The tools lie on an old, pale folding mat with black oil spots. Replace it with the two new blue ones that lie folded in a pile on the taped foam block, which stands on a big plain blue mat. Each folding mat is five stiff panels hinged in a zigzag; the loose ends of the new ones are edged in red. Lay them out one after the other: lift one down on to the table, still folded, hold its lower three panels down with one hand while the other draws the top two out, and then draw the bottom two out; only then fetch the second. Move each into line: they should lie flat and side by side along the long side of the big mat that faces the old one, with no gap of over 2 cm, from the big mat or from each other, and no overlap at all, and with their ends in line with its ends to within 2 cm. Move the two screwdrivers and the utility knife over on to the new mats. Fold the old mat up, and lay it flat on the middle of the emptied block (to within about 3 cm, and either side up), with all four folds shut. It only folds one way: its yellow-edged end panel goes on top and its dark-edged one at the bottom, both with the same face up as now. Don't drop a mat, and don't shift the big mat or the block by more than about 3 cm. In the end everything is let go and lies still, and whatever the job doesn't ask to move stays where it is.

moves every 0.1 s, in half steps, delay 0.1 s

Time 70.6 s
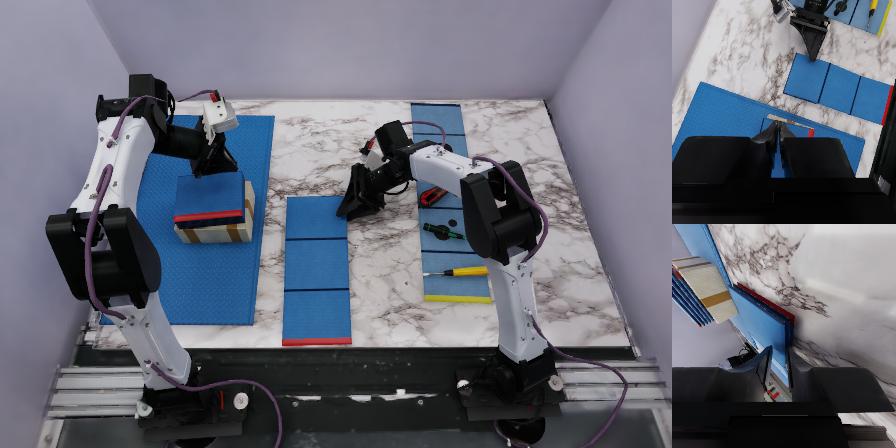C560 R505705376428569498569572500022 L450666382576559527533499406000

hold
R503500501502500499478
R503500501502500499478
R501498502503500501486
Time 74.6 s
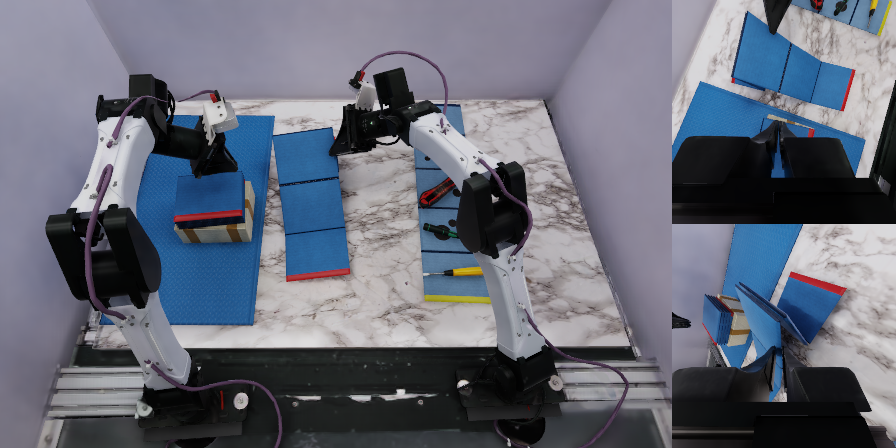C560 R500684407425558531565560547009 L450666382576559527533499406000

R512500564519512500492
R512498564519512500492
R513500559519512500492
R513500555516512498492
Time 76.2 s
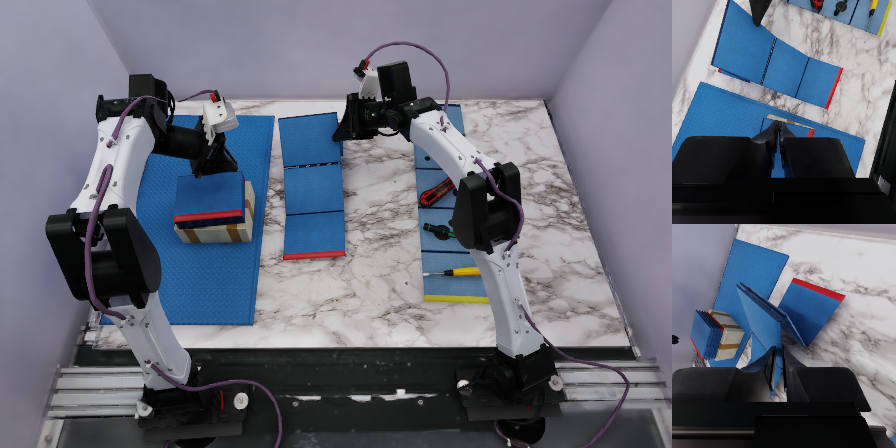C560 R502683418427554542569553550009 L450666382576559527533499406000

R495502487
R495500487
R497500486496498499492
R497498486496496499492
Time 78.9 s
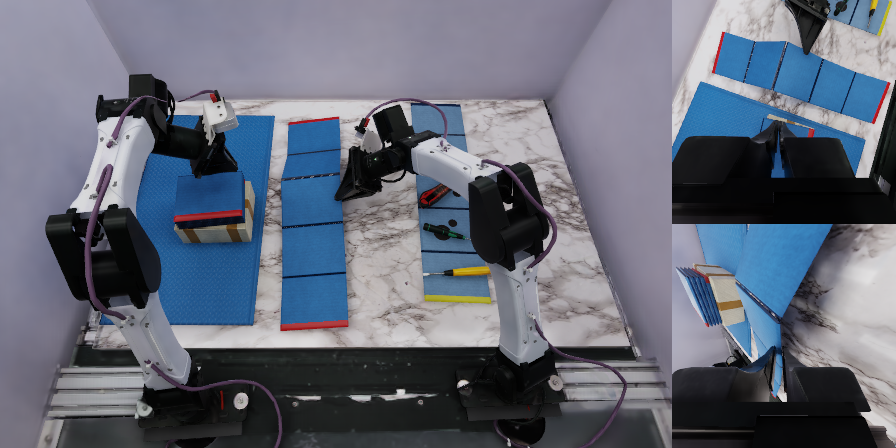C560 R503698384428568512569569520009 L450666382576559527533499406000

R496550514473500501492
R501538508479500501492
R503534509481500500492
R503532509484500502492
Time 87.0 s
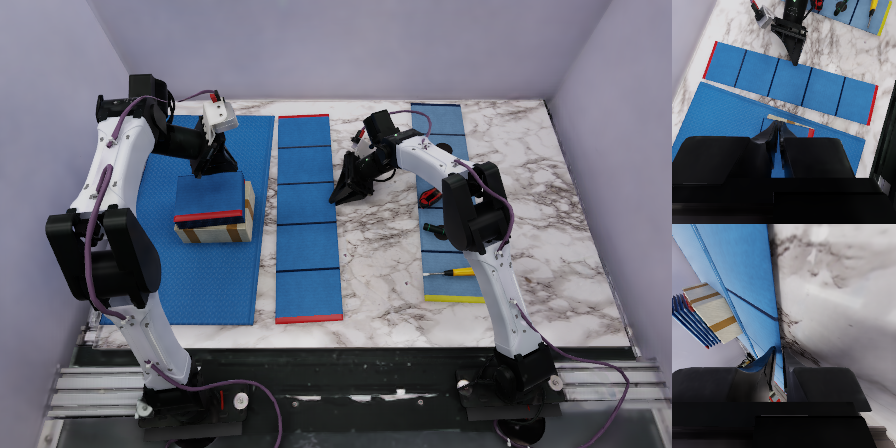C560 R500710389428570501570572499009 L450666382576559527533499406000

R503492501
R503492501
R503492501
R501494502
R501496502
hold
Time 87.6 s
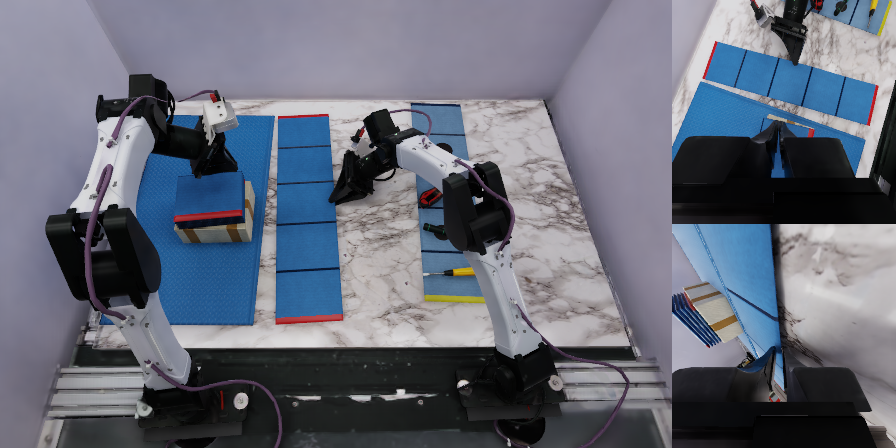C560 R500709389428570501570572499009 L450666382576559527533499406000

hold
R501494502
R500492500
R498492501
R498492501
R496492501
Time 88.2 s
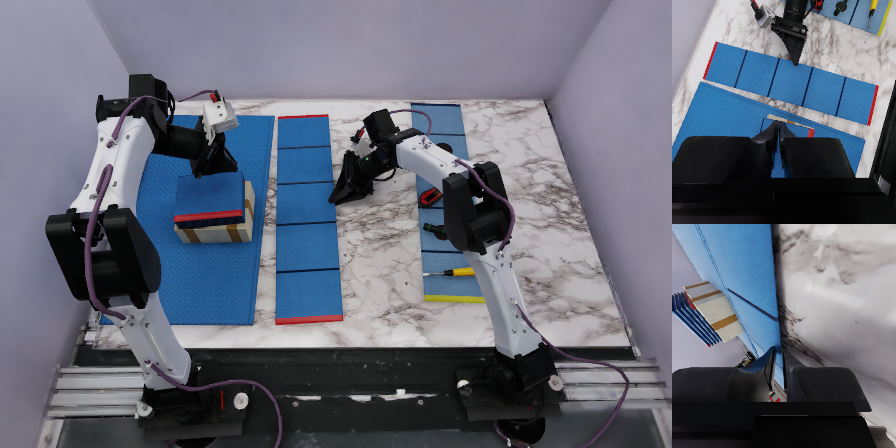C560 R500709388428569500569572499009 L450666382576559527533499406000

R496492501500502500492
R492492503500504500492
R491494503500506500492
R489498504500508500492
R487504505500508500492
R487506507500508500492
R490506508502508499492
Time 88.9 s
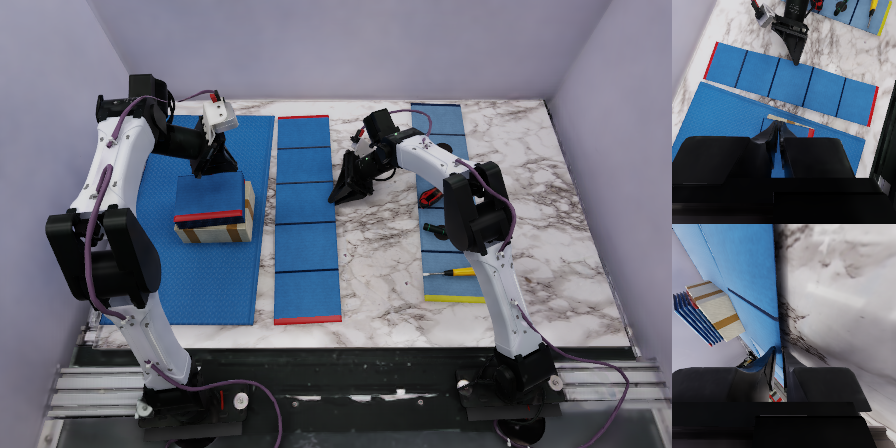C560 R499708388428569500569572498009 L450666382576559527533499406000

R493506509502506499492
R493506509502506499492
R493504509504506499492
R493504509504506499492
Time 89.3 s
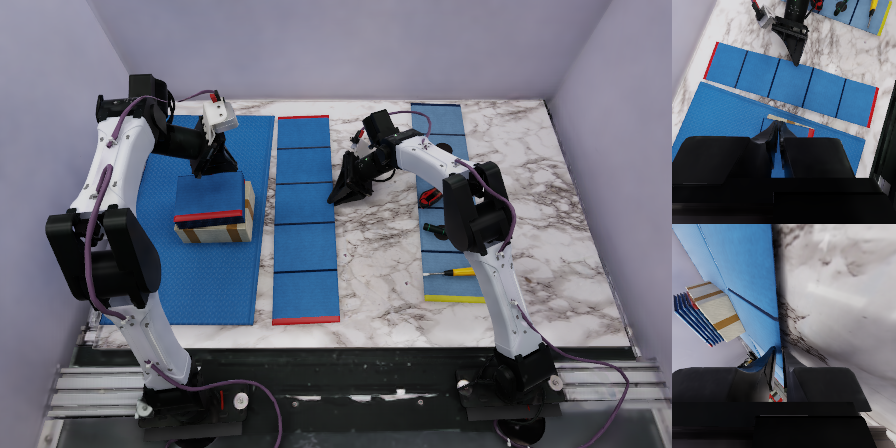C560 R499708388427569501569573497009 L450666382576559527533499406000

R493504509504506499492
R495502510
R500500511
R503502509
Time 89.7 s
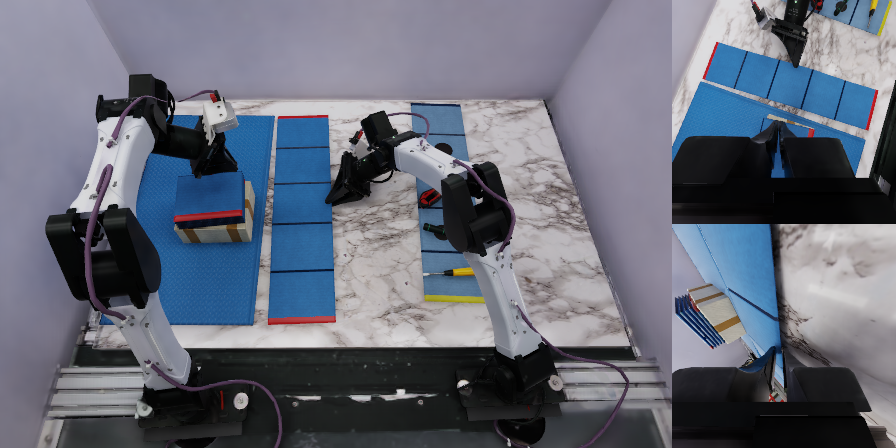C560 R498708388427569502569573497009 L450666382576559527533499406000

R505502507
R504502505
R505502502
R503500503
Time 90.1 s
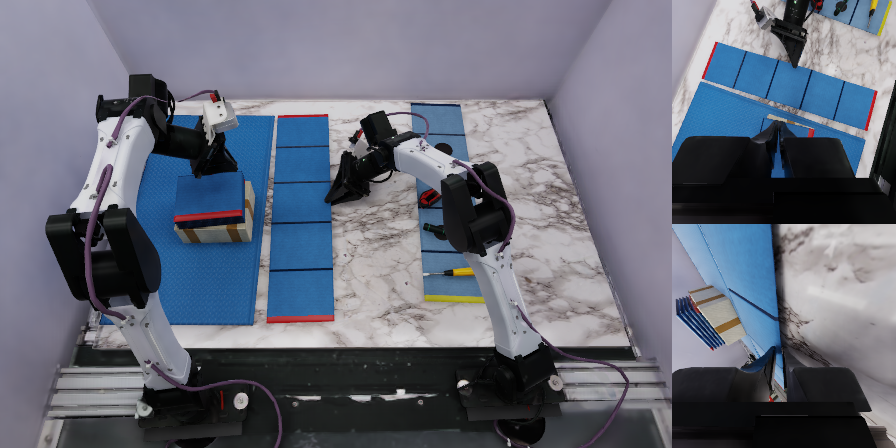C560 R497709388427569503569573497009 L450666382576559527533499406000

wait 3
R502498499
R502494499
R502494499
R502492499
R499492498
R497494497
R494494496498502501492
R492494494498504501492
R492498494
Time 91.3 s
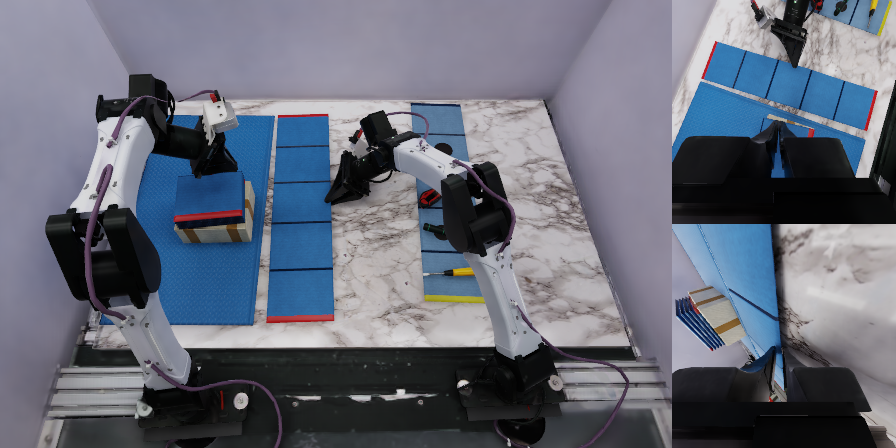C560 R497708389428569504569572497009 L450666382576559527533499406000

R489502493500506500492
R490504495
R492504496
R495502498
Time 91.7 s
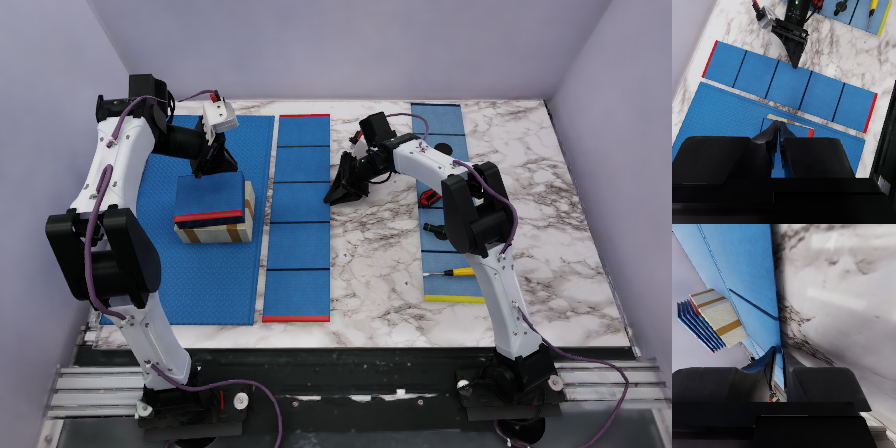C560 R497708388428570505569572495009 L450666382576559527533499406000

R495502498
R497502497
hold
hold
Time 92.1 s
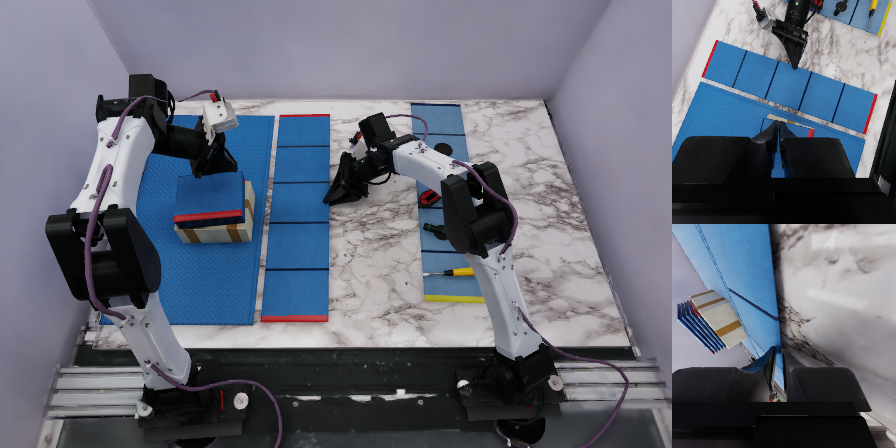C560 R496709388428570506569572495009 L450666382576559527533499406000

hold
hold
R497500499498498501514
R497500499498498501508
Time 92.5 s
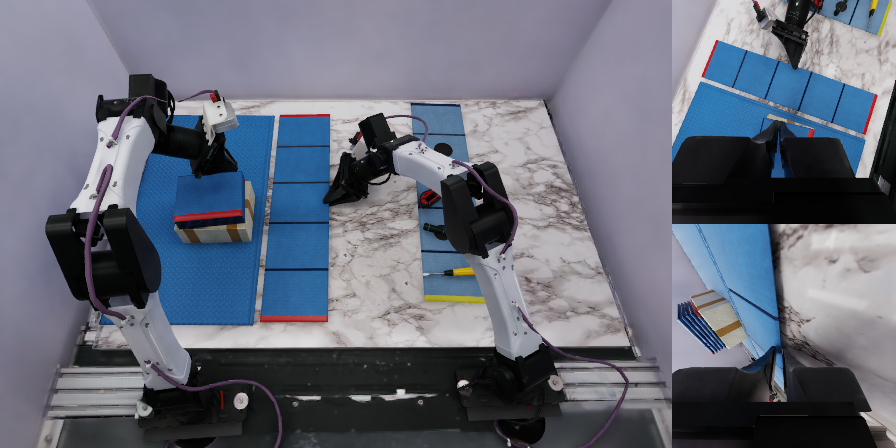C560 R496709388428569506569572494009 L450666382576559527533499406000

R497498499498498501507
hold
hold
hold
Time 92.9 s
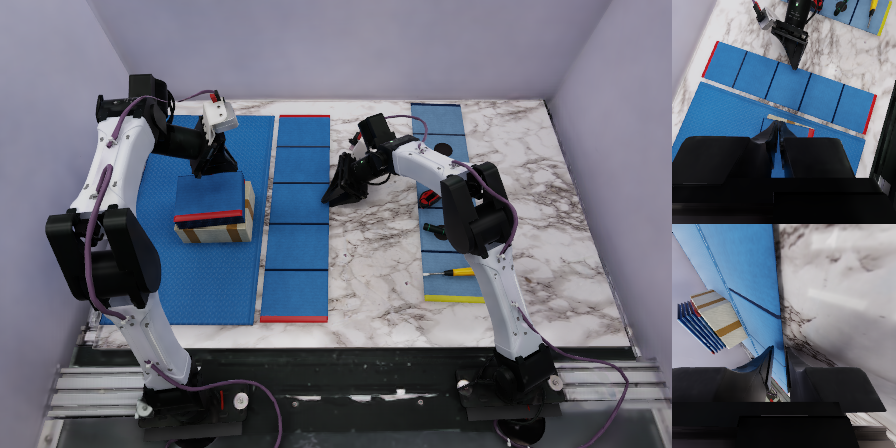C560 R496709388428569506569572494017 L450666382576559527533499406000

hold
hold
R501506497
R501508497
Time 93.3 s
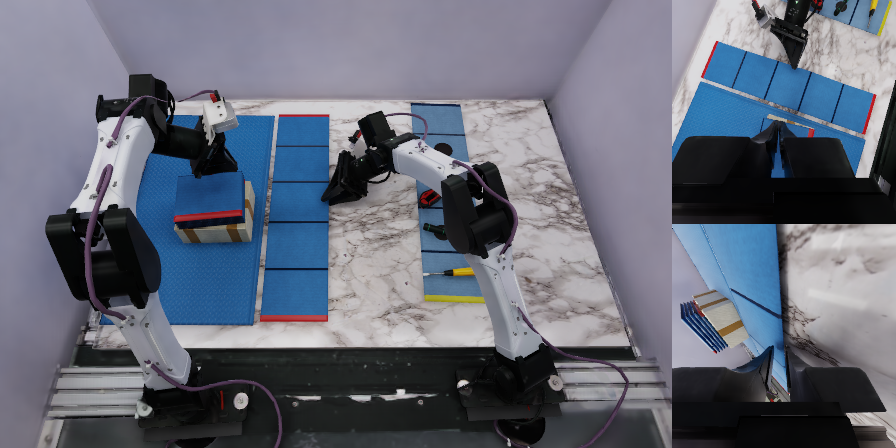C560 R496707388428569506569572494017 L450666382576559527534499406000

R501508497
R501508497
R501508497
R501508497
R501508497
R501508497
R501508497
R501510497
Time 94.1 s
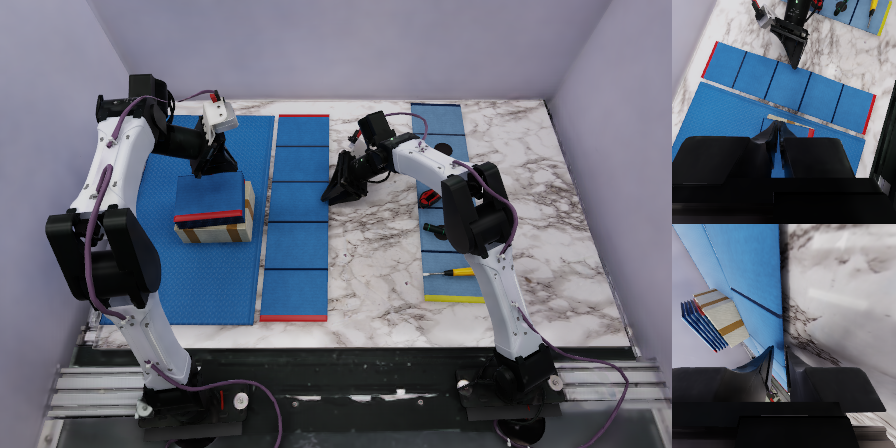C560 R496707388428569506569572495017 L450666382576559527534499406000

R501510497
R501510497
R511500507499504498500 L497502503497488503500
R522490515499506498500 L495502504491476505500
R531464521499508498500 L492504507488464508500
R537440527500512500500 L489500512488458513500
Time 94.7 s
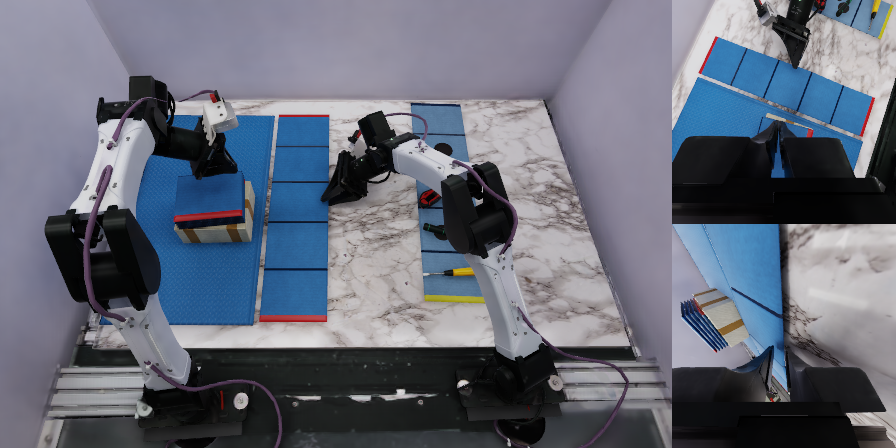C560 R496707388428569505569573495017 L450667382575560528538496408000

R531418521502518499507 L489498517488454515500
R518402508502522499508 L492500520486454515500
R489392487505530502506 L490504519486454514500
R468390469508536504500 L488506519486454514500
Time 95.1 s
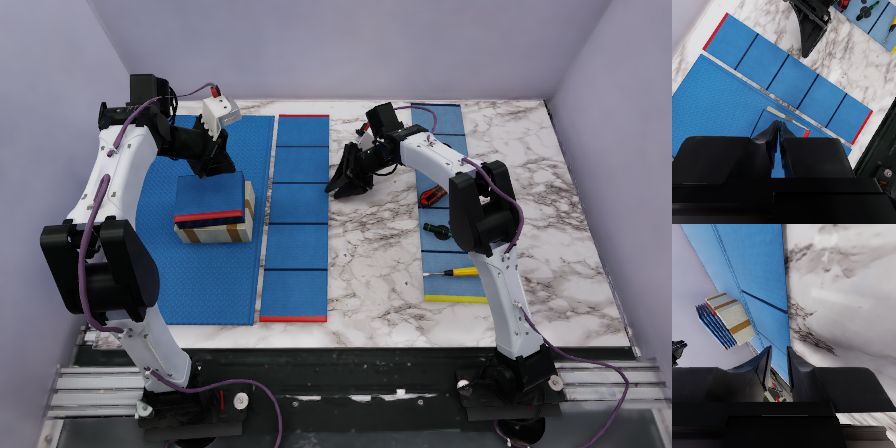C560 R499701391427568508567573490023 L448666382565566537555492417000

R467416472510534503500 L488506515489462512500
R446436475512536504500 L490504514491464512500
R442454480515542505500 L492502513493466511500
R443464476513548506500 L492500513493466511500
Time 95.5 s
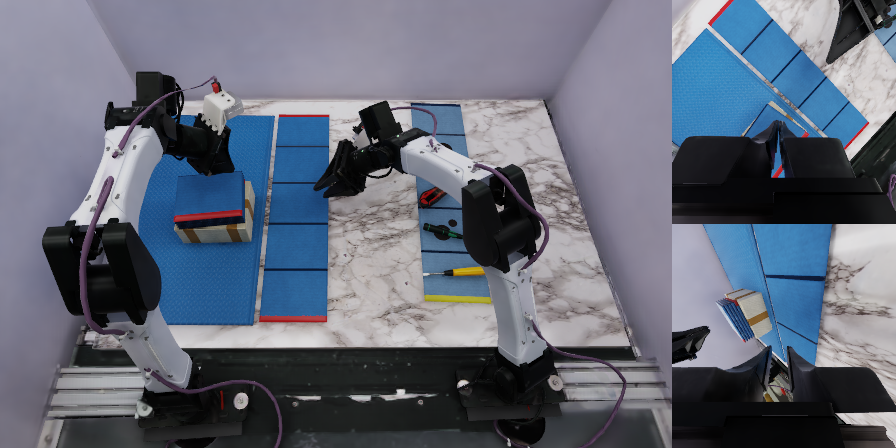C560 R491690381427566516564575483023 L447668383555572543570489430000

R438452475515552507500 L490500514495466510500
R432436482521554512500 L487500517496466512500
R432428488522556513500 L486500520496466512500
R437430491522558515500 L483500523496466512514
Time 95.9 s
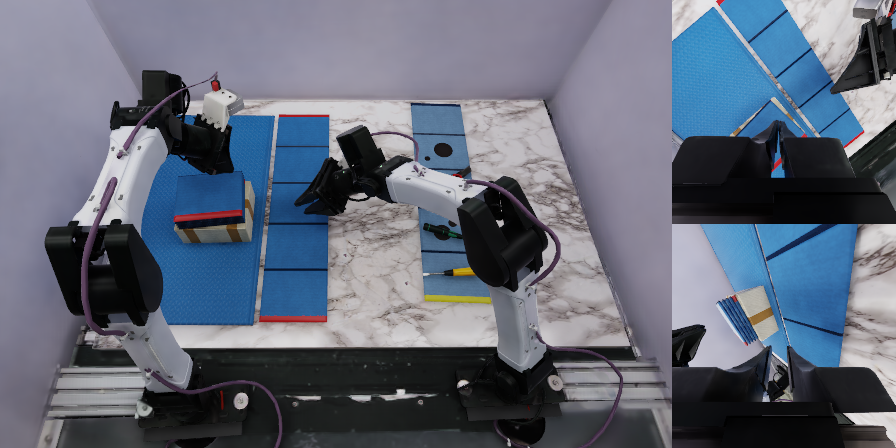C560 R481690372430566526561575475023 L446669384547576545579487439000

R441434489521558516500 L480500528496466512509
R445438490518558515500 L478500533496466512508
R447438487518560515500 L475502538496466512506
R449434488519560517500 L474512541492464513508
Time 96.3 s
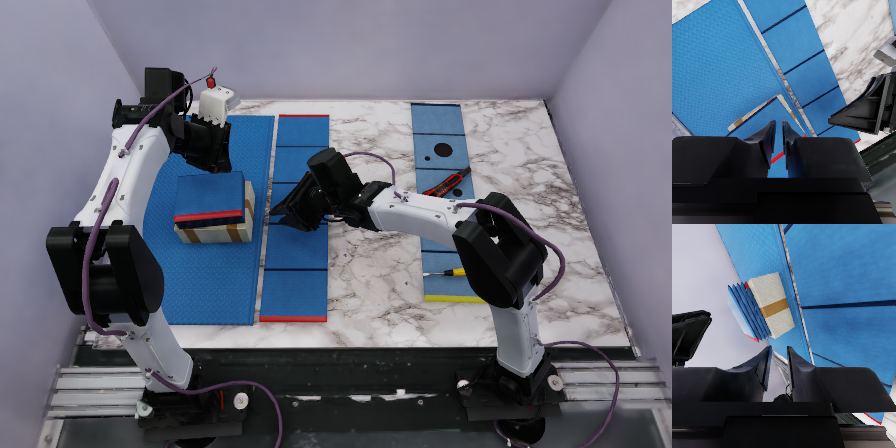C560 R467686363433562541553578468023 L443667386536579550588489453010

R453434487519562517500 L473526537488466513506
R457436486519562519500 L470530536485464512509
R457440488517564519500 L470528536485464512508
R457440494518562521500 L470524534488466513507
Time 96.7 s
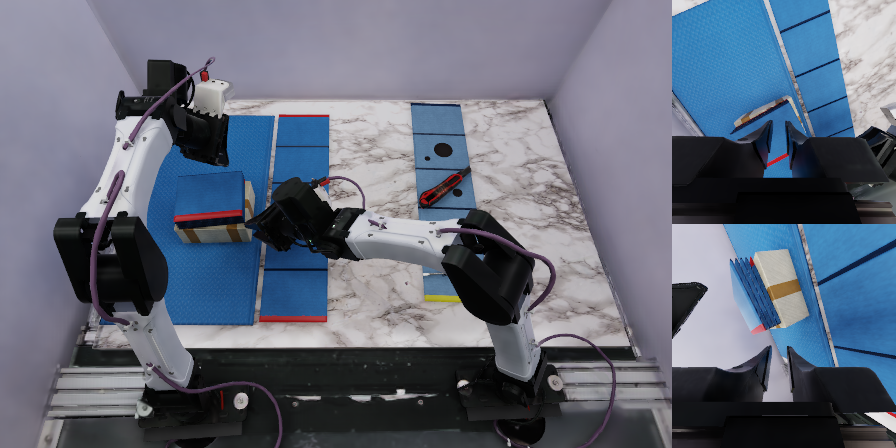C560 R457684354439559553546581463023 L440670389527582550593490465021

R453452500518564521532 L468524535488464513509
R452476502517564519532 L465526534486462514509
R467504510514558514523 L468524530488466513506
R479526518512552511516 L468528530486464514509
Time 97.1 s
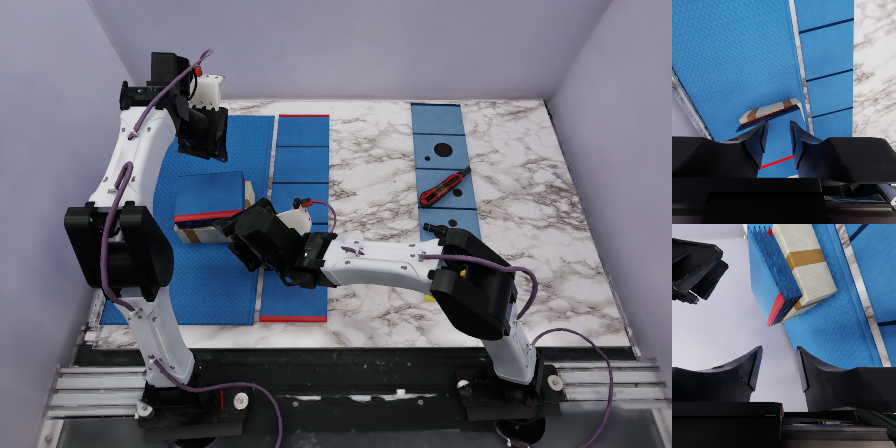C560 R446678347445551566532586461054 L437671394517586549597492479033

R488526532512546509515 L466528525486464514508
R491516541512542509511 L467526527488466513507
R501502540512536509500 L474524518489474512500
R508500540510530505500 L477522512489476510509
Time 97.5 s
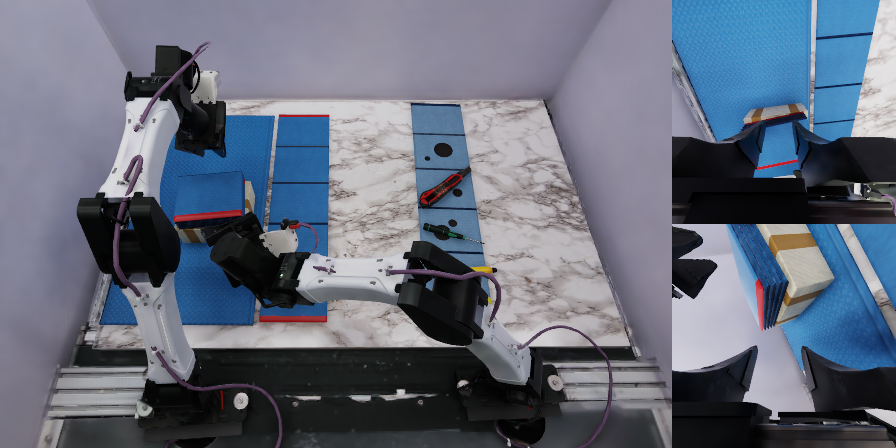C560 R439685347453549574525587458069 L433673398508589546600494494041

R510498539510524503500 L477520512491478510508
R505500538509522501500 L478518516493480511506
R509508537508520499500 L478520514493482511500
R513514536508518497500 L478522514493482511500
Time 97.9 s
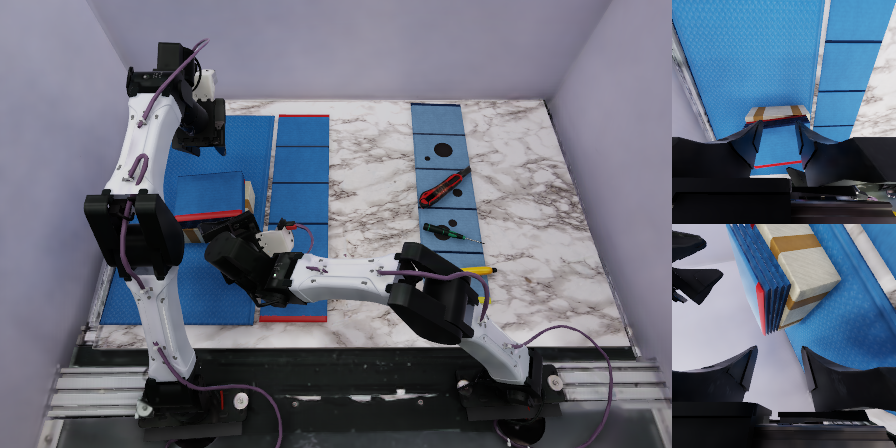C560 R437685349454547575522588458069 L432674398504590544600495500049

R517514534508518497500 L478520514493484511500
R515512537508518497500 L478520514493484511500
R514508540508518497500 L479520512493486509500
R518502538508518497500 L482518509494488508500
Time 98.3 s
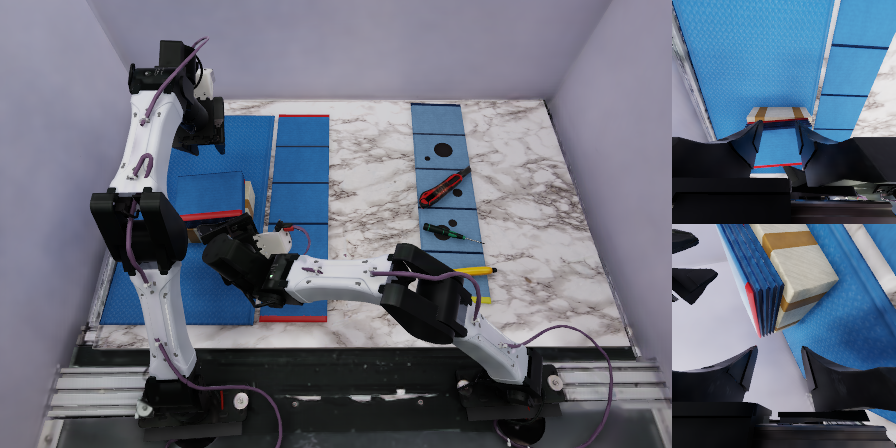C560 R436687349455548575523588458069 L431674400501591542600496505049

R521500535508518497500 L483518506494490508500
R524498532508518497500 L485518505496492508500
R523498530508518497500 L484516508497492510500
R523500530508518497500 L484516508499492509500
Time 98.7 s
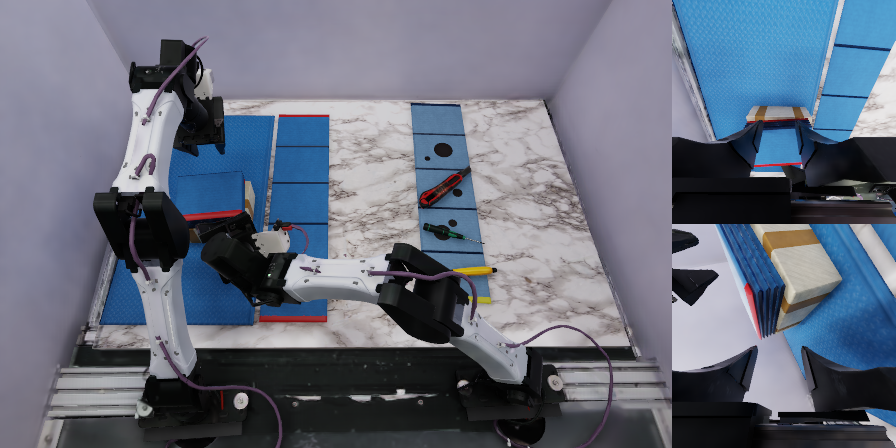C560 R435688350455547576522588458069 L431675400500591541600497507049

R523500530508518497500 L486514507499494509500
R523500528508516497500 L491510505499496504500
R521500524506514498500 L495506504
R514498516504510499500 L498504505
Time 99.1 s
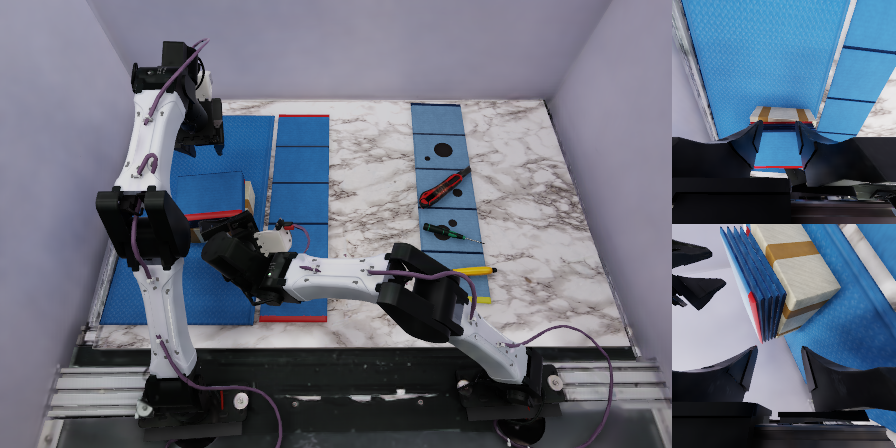C560 R437688352458546578521589459069 L429676400496592539599500510049

R509498507502506499500 L499500504
L501498504
L501498504
R499502496 L501500504
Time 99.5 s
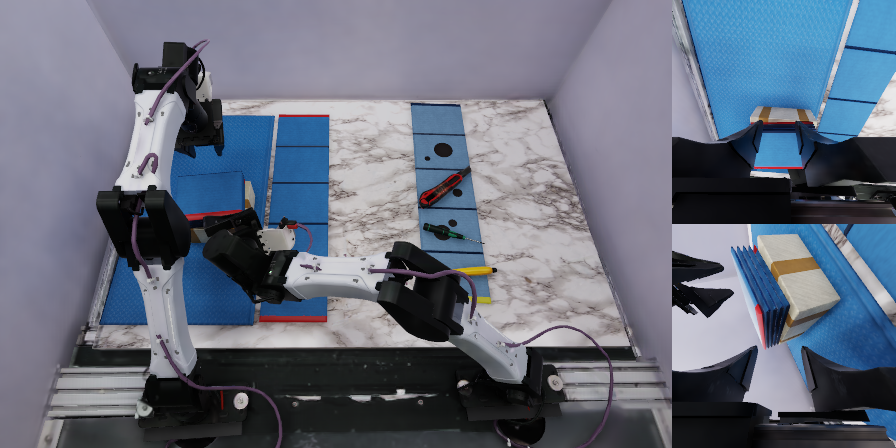C560 R439687355462545581520589460069 L429677400495592539599501511049

R499502496
R499502496
R499502496
R499502496
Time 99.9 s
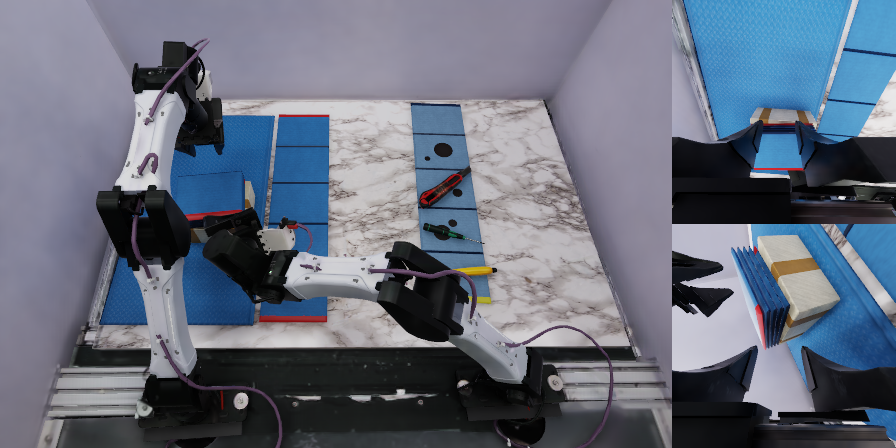C560 R439687355462545581520589460069 L429676401495591540599501511049

R499502496
R499502496
R499502496
R494502508 L506532500498504501500
R490500520500502500500 L510560503498506501500
R488500521 L509556501498506501500
R487500530 L510528503506506500500
